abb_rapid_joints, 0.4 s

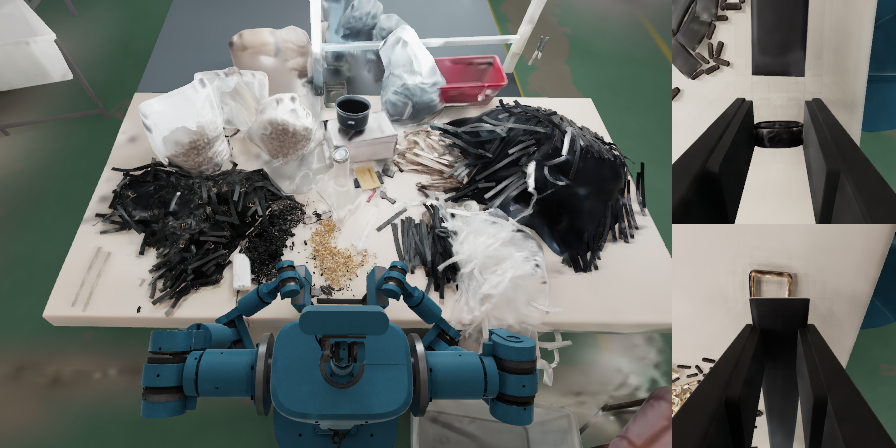R joints 123 -100 41 104 33 -117 -21, 325 -103 51, -1 26 -97, -100 1 1, 15. L joints -106 -97 154 -118 -18 118 15, 327 103 47, 0 -21 -98, -100 0 0, 22. Camera -148 22 1396, 51 -1 -86, 1 -100 1
T_ROB_R: MoveAbsJ [123.4,-99.5,41.1,103.7,32.9,-117.0,-21.3], vmax, fine, tool0;
T_ROB_R: g_MoveTo 14.9;
T_ROB_L: MoveAbsJ [-105.5,-97.3,153.7,-117.5,-18.4,118.4,15.0], vmax, fine, tool0;
T_ROB_L: g_MoveTo 22.1;

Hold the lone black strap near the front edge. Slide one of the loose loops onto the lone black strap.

T_ROB_R: g_MoveTo 7.6;
T_ROB_L: MoveAbsJ [-104.3,-100.1,153.3,-115.6,-15.8,119.0,16.8], vmax, fine, tool0;
T_ROB_L: g_MoveTo 15.4;
